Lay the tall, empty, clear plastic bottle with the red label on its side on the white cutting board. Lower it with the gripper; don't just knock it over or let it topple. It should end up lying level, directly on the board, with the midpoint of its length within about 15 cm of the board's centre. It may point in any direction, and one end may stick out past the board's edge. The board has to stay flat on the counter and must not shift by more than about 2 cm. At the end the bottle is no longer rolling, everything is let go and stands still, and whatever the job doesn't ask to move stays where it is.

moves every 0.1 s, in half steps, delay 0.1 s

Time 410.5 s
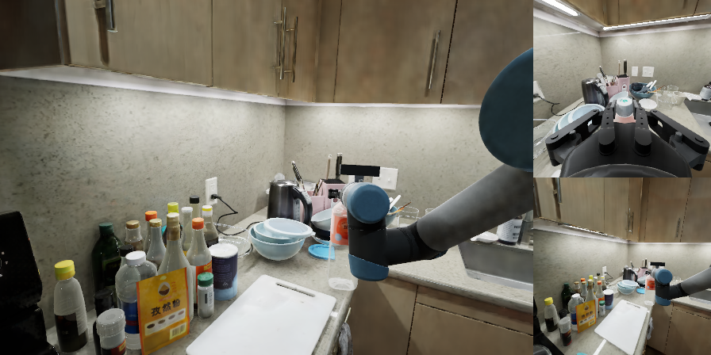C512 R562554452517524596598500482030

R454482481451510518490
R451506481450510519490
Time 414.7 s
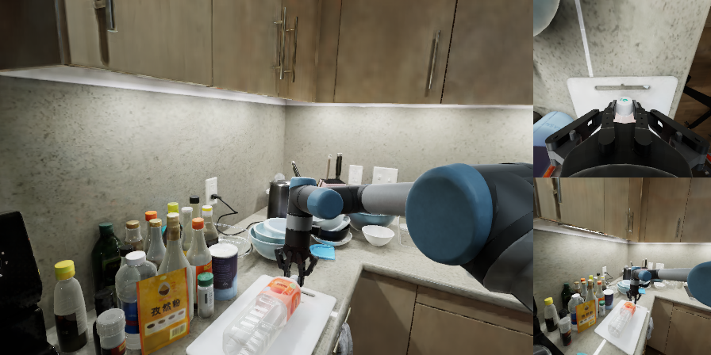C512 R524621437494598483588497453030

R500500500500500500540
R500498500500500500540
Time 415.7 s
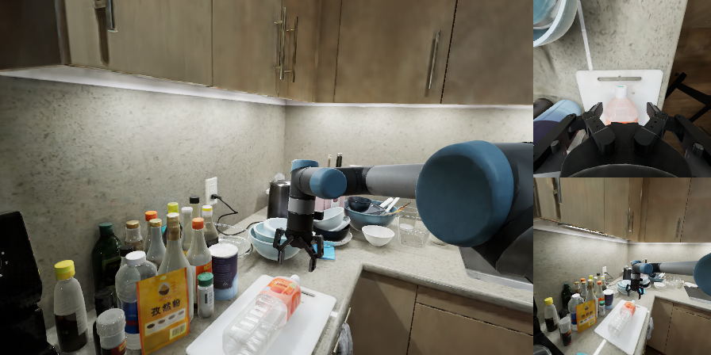C512 R525605434495598482588496453085

R522428466
R514466482
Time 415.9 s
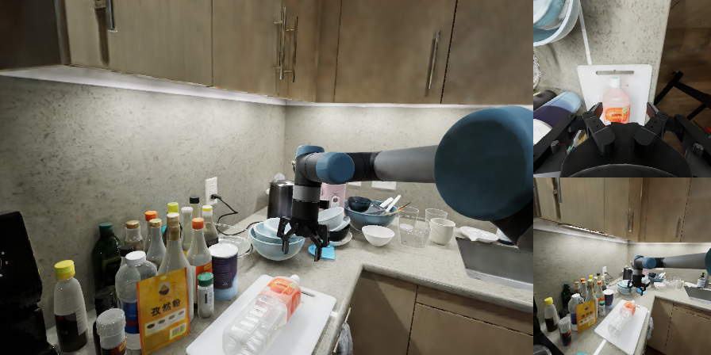C512 R527597430494598482588496453085

R508478494
R501488502
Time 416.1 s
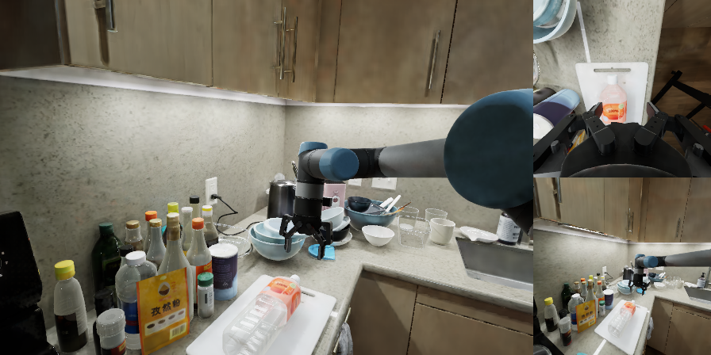C512 R529595428494598482588496453085

R501488502
R501488502
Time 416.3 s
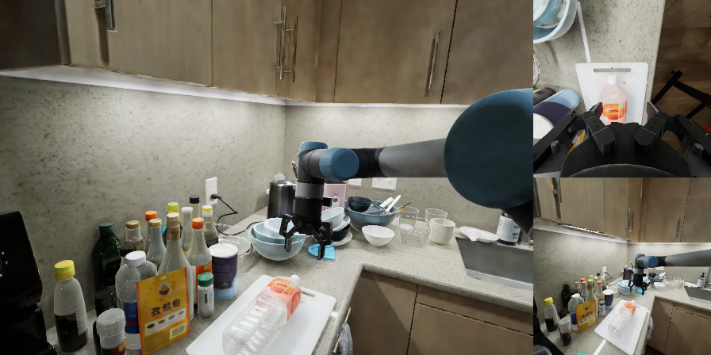C512 R529594428494598482588497453085

R501492502
R501496502
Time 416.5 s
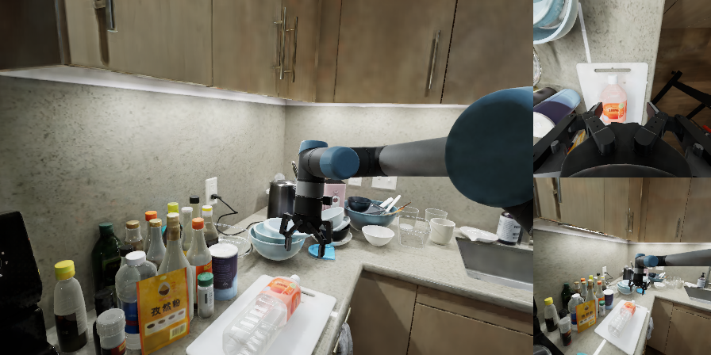C512 R529594428494598483588497453085

hold
hold
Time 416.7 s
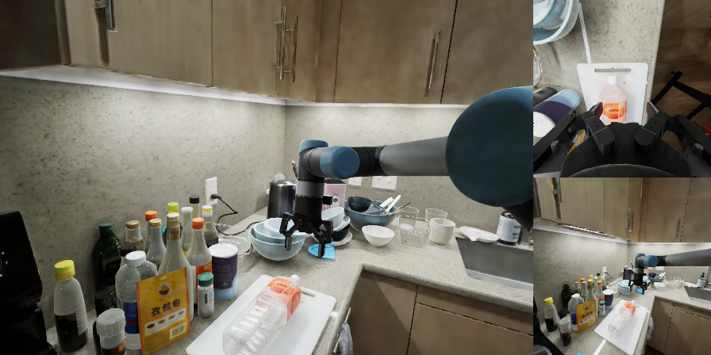C512 R529593428494598483588497453085

hold
hold
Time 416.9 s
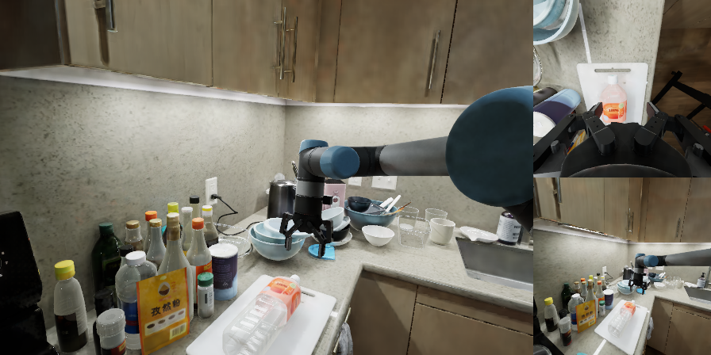C512 R529593428494598483588497453085

hold
hold
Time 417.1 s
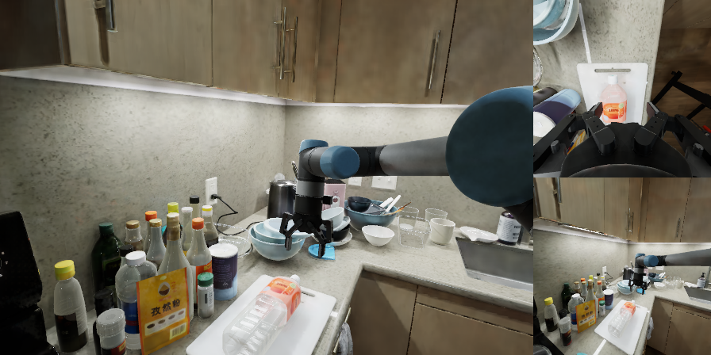C512 R529593428494598483588497453085

hold
hold
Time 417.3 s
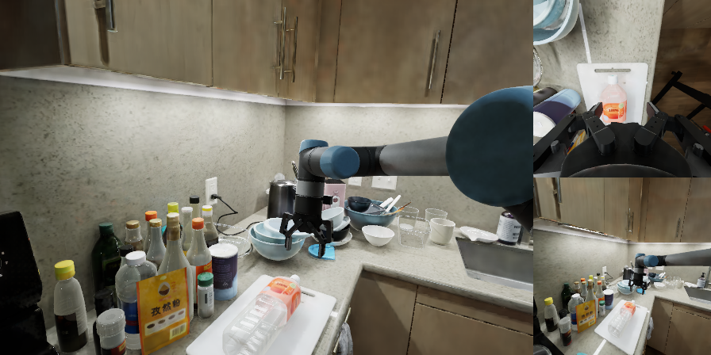C512 R529593428494598483588497453085

hold
hold
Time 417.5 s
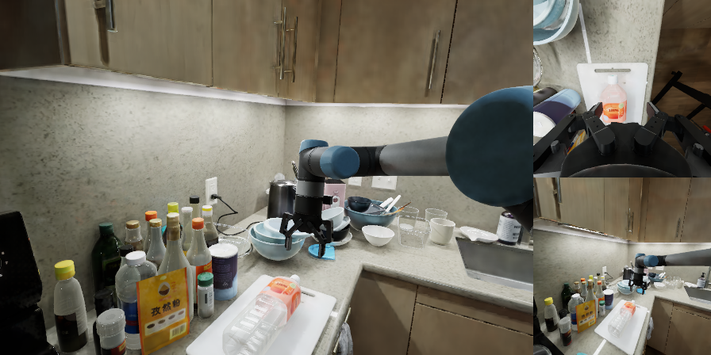C512 R529593428494598483588497453085

hold
hold
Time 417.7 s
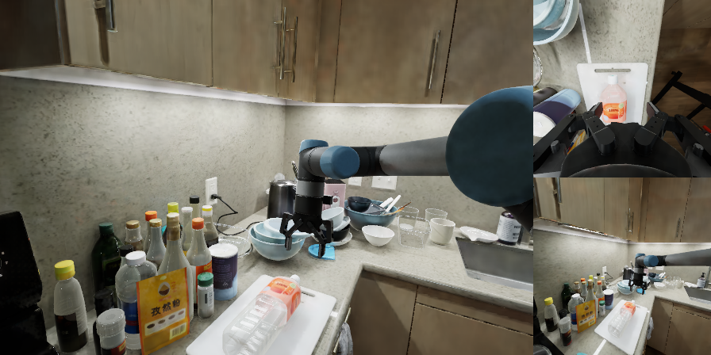C512 R529593428494598483588497453085

done
